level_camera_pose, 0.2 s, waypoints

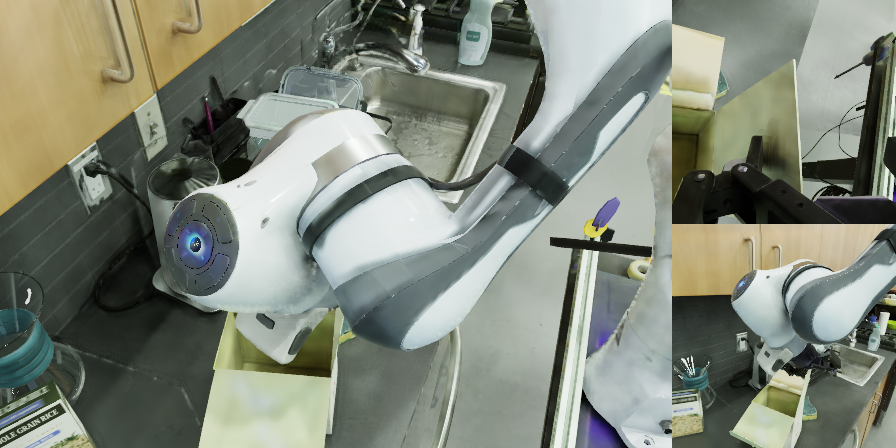R 48 515 439, 40 74 54, 90 -43 -8, 89. Camera 801, 0 69 72, 100 0 0
R512629360540574554590457492089

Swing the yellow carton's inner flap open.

R524632359534584542594467490089
